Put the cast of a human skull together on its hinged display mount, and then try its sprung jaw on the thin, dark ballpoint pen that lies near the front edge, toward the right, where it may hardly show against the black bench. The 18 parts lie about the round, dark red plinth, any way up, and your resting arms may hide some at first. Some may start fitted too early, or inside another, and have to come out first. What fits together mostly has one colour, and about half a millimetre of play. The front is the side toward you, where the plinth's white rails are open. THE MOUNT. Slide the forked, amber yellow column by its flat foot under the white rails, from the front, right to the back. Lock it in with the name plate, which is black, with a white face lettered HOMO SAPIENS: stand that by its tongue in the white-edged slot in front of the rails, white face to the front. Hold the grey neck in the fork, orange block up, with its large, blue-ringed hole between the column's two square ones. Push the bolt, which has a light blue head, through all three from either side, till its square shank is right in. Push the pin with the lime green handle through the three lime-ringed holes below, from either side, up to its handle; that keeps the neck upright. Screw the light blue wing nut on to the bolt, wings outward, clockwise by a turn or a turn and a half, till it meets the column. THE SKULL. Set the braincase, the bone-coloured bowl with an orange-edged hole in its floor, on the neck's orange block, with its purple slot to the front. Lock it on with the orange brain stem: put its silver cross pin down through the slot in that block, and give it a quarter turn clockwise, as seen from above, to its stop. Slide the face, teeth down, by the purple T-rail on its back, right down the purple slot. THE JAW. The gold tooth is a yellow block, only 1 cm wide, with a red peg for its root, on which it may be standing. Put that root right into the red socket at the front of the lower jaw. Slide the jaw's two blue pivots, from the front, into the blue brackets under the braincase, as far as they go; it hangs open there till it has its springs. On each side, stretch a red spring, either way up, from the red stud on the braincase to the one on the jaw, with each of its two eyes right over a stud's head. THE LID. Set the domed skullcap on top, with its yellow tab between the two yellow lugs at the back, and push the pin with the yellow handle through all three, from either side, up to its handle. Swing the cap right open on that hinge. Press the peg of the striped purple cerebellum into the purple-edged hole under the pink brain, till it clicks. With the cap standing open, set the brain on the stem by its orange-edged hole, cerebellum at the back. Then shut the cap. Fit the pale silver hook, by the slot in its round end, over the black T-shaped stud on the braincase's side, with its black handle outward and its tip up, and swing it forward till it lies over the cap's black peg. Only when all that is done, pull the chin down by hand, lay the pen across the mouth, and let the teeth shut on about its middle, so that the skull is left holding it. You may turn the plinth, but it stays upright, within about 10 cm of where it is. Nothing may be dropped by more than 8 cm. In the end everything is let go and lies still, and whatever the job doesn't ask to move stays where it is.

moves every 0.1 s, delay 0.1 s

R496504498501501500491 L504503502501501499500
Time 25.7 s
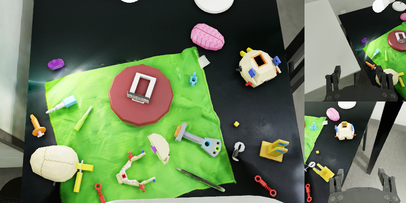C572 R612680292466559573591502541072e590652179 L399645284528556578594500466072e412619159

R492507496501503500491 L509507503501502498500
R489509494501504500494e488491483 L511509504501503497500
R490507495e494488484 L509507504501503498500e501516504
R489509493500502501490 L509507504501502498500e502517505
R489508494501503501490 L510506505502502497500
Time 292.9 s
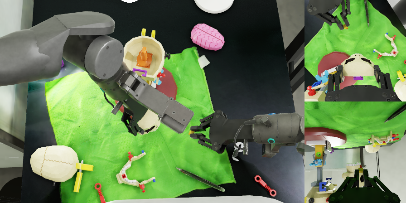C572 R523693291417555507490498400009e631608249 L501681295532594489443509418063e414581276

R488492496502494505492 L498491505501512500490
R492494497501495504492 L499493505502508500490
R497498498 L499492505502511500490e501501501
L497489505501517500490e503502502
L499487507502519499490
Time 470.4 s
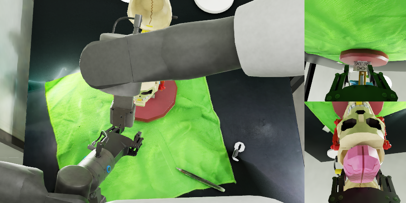C572 R498665330509585552401500517060e558567287 L489708294534574559409510540037e396621260

R500503500
R500504500
R500504500
hold
hold
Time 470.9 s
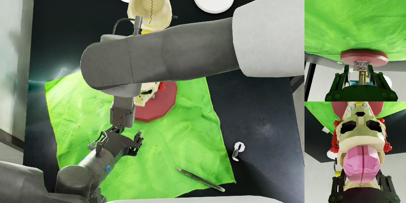C572 R498666331509585552402500517060e558568288 L489708294534574559409510540037e396621260

hold
hold
R500501500500500500514
R500500500500500499511
R499495497500500499509
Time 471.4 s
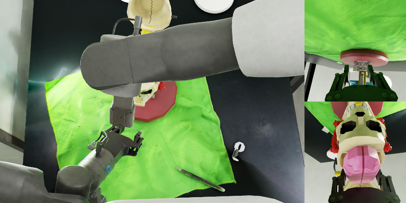C572 R498666331509585553402500517064e558567287 L489708294534574559409510540037e396621260

R499489494
R498486493
R499485493500500502500
R500484494499500503500
R501484494499500503500
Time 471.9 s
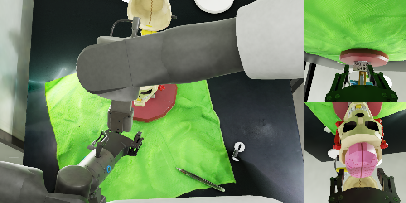C572 R497662328508585552401499517069e560565286 L489708294534574559409510540037e396621260

R501489496
R504492500497500509493
R508493503494500516493
R512494505494500518487
R511497503494500518490
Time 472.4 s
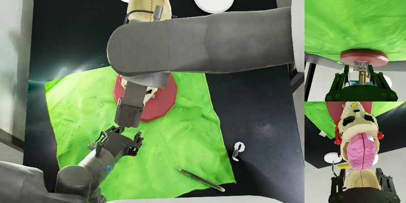C572 R499658327494588547403484517062e574565285 L489708294534574559409510540037e396621260

R510498503494500518486
R509498504495501518490
R509499504495501518485
R510499504495501518490e546528489
R511499505495502518486e544530486
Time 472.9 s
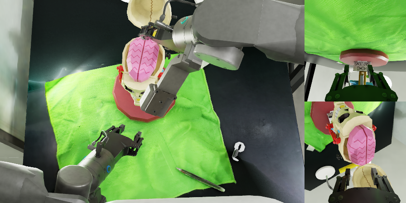C572 R504657329465585540413454520042e598574281 L489708294534574559409510540037e396621260

R510499504495502519490
R510498505495501519485
R511498505495502518490
R511499506496503518486
R511499506496502518490
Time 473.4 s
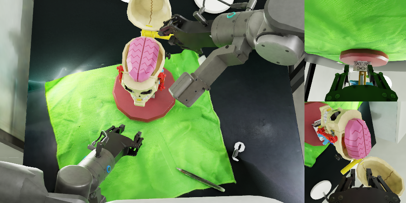C572 R508656331439571535434430526021e616587272 L489708294534574559409510540037e396621260

R512500506496503518494
R512500508496504518500e518524482
R508501504497502510500e511517489
R508500505498502509500
R506496505498502513500
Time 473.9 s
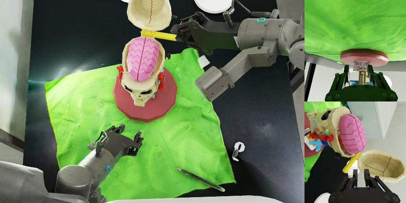C572 R512656333424555534455417532014e624596264 L489708294534574559409510540037e396621260

R510500506498503511500
R508500505498502510500
R507499504498502510500
R508501505497502509500
R507501504498502508500
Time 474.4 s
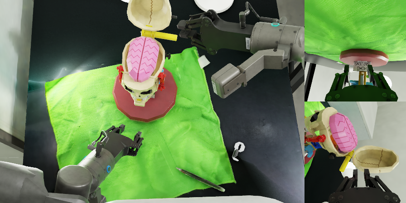C572 R515655335414537535475410535014e626600261 L489708294534574559409510540037e396621260

R507500505498502507500
R506500503498502506500
R505500504499502506500
R505500503499501506500
R506500503498501506500
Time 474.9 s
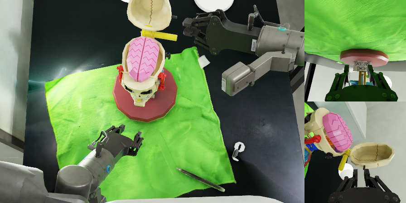C572 R517654336411527536488408538014e627603260 L489708294534574559409510540037e396621260

R505500503499501505500
R505500503499502505500
R505500503499502505500e501509497
R505500503498501506500
R505498504499501507500
